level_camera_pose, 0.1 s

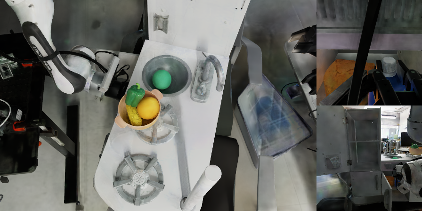R -34 921 498, 95 19 -23, -23 -1 -97, 25. Camera 1038, 0 89 46, 100 0 0
R492730375595519477477499403025

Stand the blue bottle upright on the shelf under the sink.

R492731375595519477477499403000
